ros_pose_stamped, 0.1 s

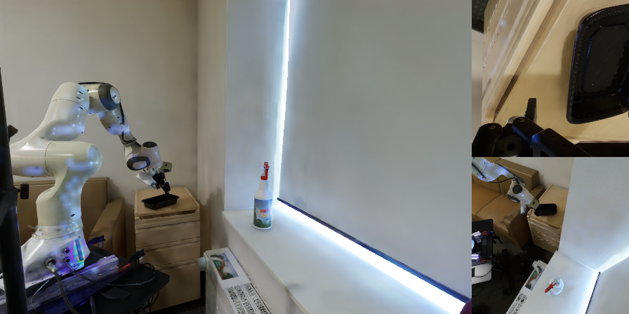R 653 200 110, 43 17 -89, 16 95 26, 89. Camera -383 -814 522, 89 44 -13, 45 -89 2
pose: {position: {x: 0.6533, y: 0.2001, z: 0.1099}, orientation: {x: 0.107, y: 0.965, z: 0.109, w: 0.211}}
gripper: {position: 0.0892}

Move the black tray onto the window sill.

pose: {position: {x: 0.6646, y: 0.1998, z: 0.1021}, orientation: {x: 0.107, y: 0.964, z: 0.099, w: 0.223}}
gripper: {position: 0.0898}
